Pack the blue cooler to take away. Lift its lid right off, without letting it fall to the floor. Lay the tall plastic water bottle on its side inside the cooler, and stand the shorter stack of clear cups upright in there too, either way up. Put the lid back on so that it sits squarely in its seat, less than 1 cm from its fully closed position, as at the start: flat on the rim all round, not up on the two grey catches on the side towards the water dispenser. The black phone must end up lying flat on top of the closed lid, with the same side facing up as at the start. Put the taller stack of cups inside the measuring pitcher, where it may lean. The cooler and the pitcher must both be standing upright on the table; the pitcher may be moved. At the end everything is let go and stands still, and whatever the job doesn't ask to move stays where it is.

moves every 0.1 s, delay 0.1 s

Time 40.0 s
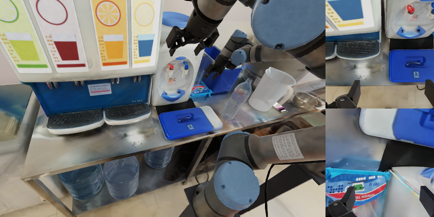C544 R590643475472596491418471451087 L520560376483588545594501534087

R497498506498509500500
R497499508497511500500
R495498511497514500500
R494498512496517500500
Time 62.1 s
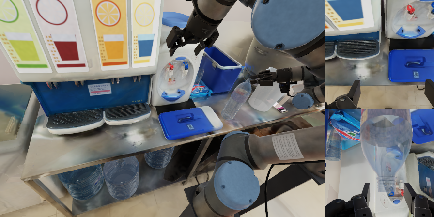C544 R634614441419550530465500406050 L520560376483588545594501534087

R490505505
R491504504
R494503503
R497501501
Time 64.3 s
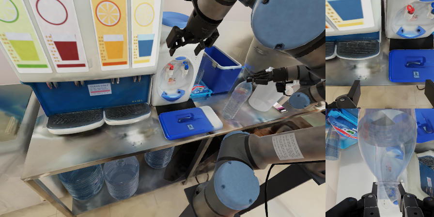C544 R631613443419550530465500406027 L520560376483588545594501534087

R500483500
R500489500
R500495500
hold
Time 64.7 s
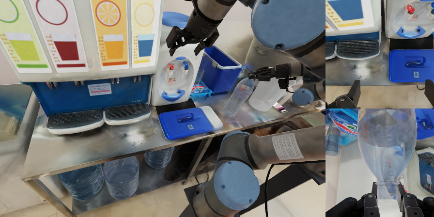C544 R631608443419550530465500406027 L520560376483588545594501534087

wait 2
R500499501501500499490
R498497501504498497490
R497493501508496494490
R495489501513494491490
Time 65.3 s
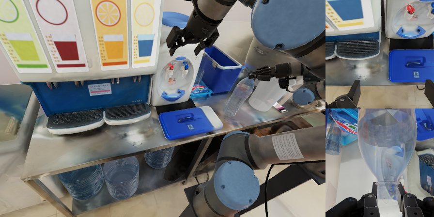C544 R630608443420551530467504406027 L520560376483588545594501534087

R495485501517492489490
R495482500520490486490
R496478498522489484490
R498475497524487481490
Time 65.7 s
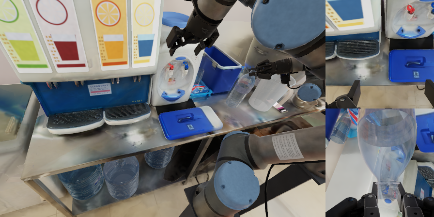C544 R629602443424556534479528406027 L520560376483588545594501534087

R500474495525486480490
R503472493526484479490
R506471491525484479490
R510471491525484478490
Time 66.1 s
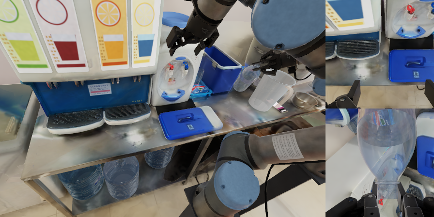C544 R629593441432562540506559419027 L520560376483588545594501534087

R512472490523484479490
R514473490522484480490
R515475490520485481490
R515479491518487483490
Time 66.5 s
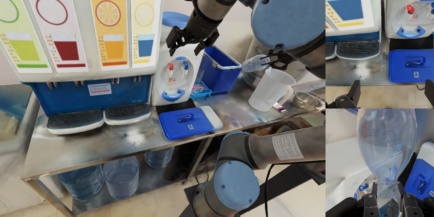C544 R634583438440566546538574444027 L520560376483588545594501534087

R514482493514490486490
R511487495510492490490
R507492497506495494490
R503497498503498497490
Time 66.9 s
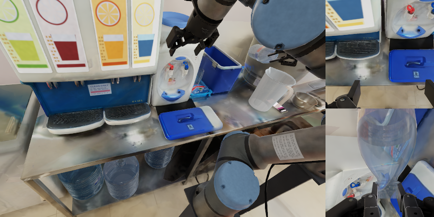C544 R639576435445567550557574464027 L520560376483588545594501534087

hold
hold
hold
hold
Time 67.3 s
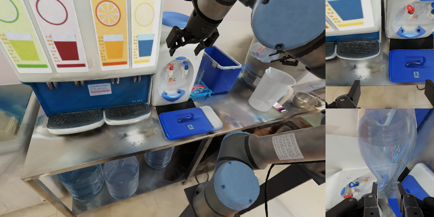C544 R639576435446567551558574465027 L520560376483588545594501534087

R498500502500499499490
R496500508500498496490
R492500516501497491490
R488501526501495486490
R484503534501493482490
R482507543500491479490
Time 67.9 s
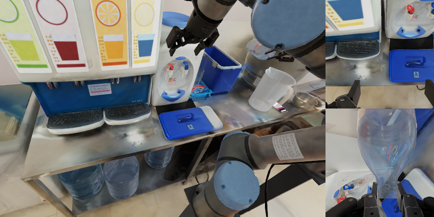C544 R636576442452573549568566468027 L520560376483588545594501534087

R481512550500489477490
R481519557498488475490
R482527563496486474490
R485534567494484473490
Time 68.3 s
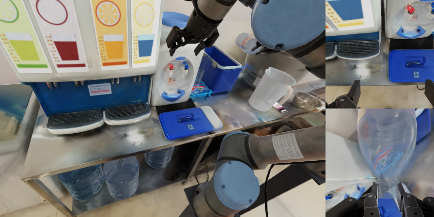C544 R628581460469585543588543479027 L520560376483588545594501534087

R490542570492483474490
R495550569490482476490
R501557568488482478490
R506562564487482480490
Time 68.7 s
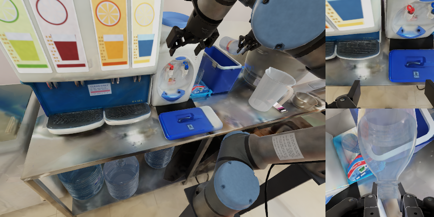C544 R624596485490595529599511498027 L520560376483588545594501534087

R511564558486483482490
R515564551486484485490
R518561544486485487490
R519556536487487490490
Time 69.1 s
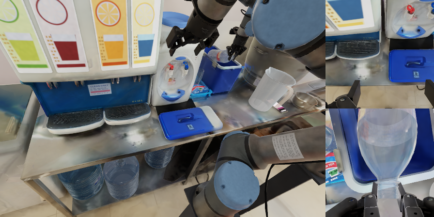C544 R628619506507599513598490519027 L520560376483588545594501534087

R517548528489489492490
R514536519492492495490
R509523511495495497490
R505510505497498499490
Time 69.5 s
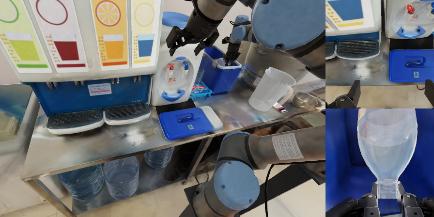C544 R633634516516599502593485533027 L520560376483588545594501534087

R502504501
hold
hold
hold
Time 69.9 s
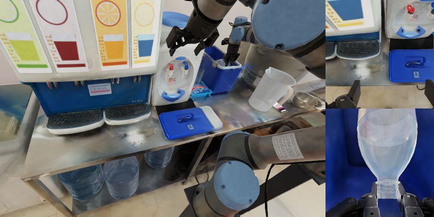C544 R634636517516599500593485534027 L520560376483588545594501534087

hold
R501507500500500499490
R502513500499501498490
R502517500
R502517500499501498490
R501516500
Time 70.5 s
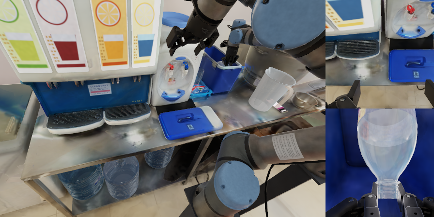C544 R635640517518598499593484534027 L520560376483588545594501534087

R502517500499501498490
R502517499498501498490
R501512500
R501511500
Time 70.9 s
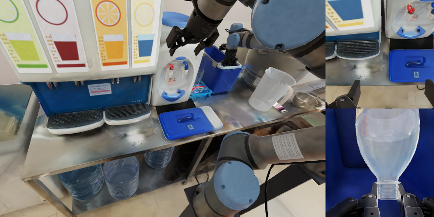C544 R635646517520598497593482533027 L520560376483588545594501534087

R501512501499501499490
R502516500
R503517500499501498490
R503517500499500498490
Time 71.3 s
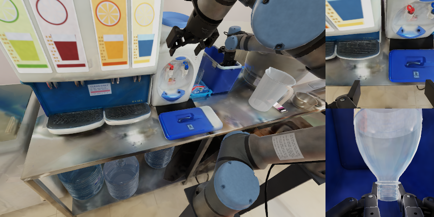C544 R636651517521598496593481533027 L520560376483588545594501534087

R503518500498501497490
R502517500
R501511501
R501511501500500499490
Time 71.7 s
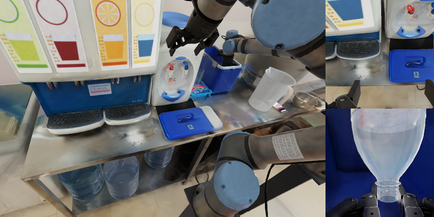C544 R636656517523597494592480533027 L520560376483588545594501534087

R502514500499501498490
R502517500
R502517500498501498490
R502516500
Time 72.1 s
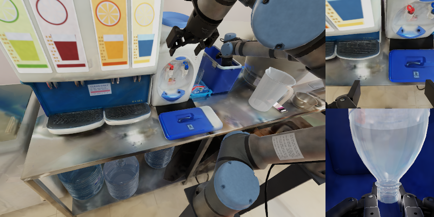C544 R637661517525597493592478532027 L520560376483588545594501534087

R503517500498501498490
R502516500
R502512501
R502511500500500498490
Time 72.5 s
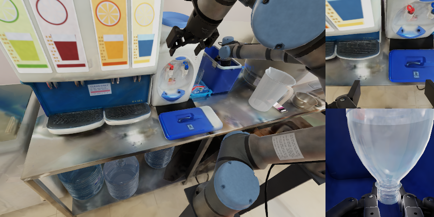C544 R638667517526596491592477532027 L520560376483588545594501534087

R502514500499501498490
R502517500499501498490
R501516500498501498490
R502515500
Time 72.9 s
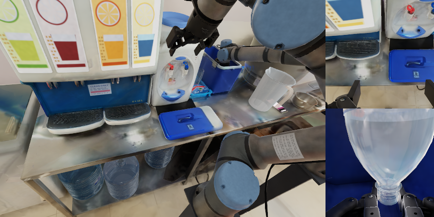C544 R638673517529595490592476531027 L520560376483588545594501534087

R502515500
R502513501499501499490
R502513500
R501508500
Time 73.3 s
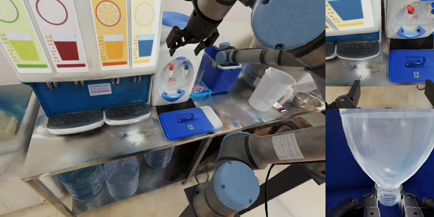C544 R639677517530595488592475531027 L520560376483588545594501534087

R500503500
hold
hold
hold
R500501500500500499521
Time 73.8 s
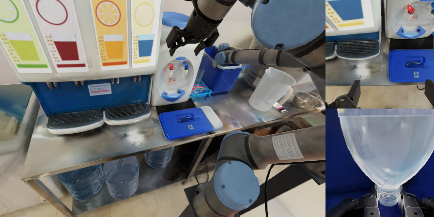C544 R639678517530595488592475531027 L520560376483588545594501534087

R500500500500500499521
R500500500500500500521
R499499500500500500512
hold
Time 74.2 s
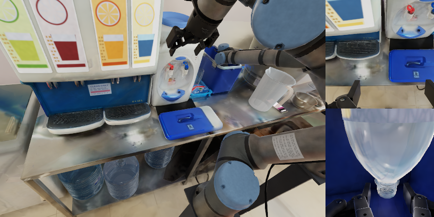C544 R639679517531594488592474531048 L520560376483588545594501534087

hold
hold
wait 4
R498494501
R496489502
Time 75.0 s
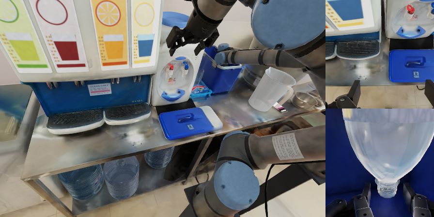C544 R639678517531594488592474531048 L520560376483588545594501534087

R495484502
R495483502
R495483502
R495484502
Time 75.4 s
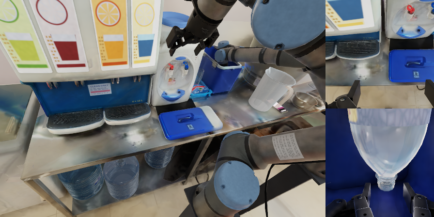C544 R638674518531594488591474531048 L520560376483588545594501534087

R497490501
R498495500
hold
hold
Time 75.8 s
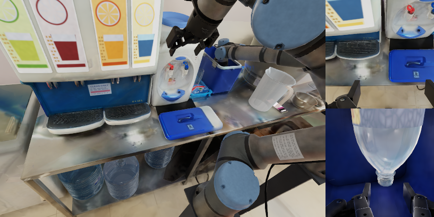C544 R637671518531594488591474531048 L520560376483588545594501534087

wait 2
R500497501500499501500
R498492502500496503500
R497485503499492505500
R496478504498489507500
R495471505497485509500
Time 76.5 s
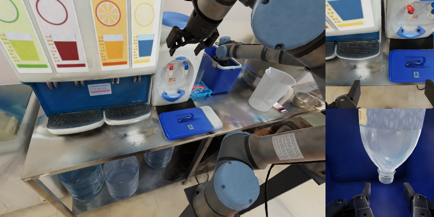C544 R635667519528595489590478537048 L520560376483588545594501534087

R493463506497482511500
R492457506498479513500
R492453506499477513500
R493451506500475514500
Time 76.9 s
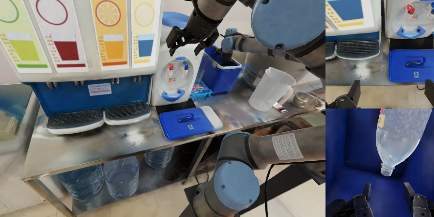C544 R632653521516598491581492557048 L520560376483588545594501534087

R494450504501475513500
R493448504502475513500
R494449503503475512500
R495452503504476512500
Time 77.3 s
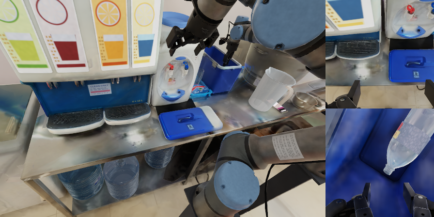C544 R629635522502600495559503580048 L520560376483588545594501534087

R497455502505478511500
R497460501505480509500
R499468499504483507500
R499476500503488505500
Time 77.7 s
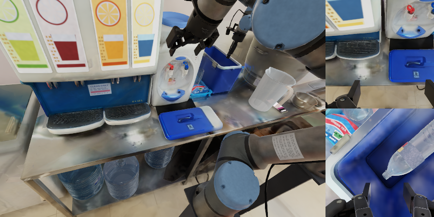C544 R628617522489599499532504595048 L520560376483588545594501534087

R500484500502493503500
R500494501501497501500
R501498500
hold
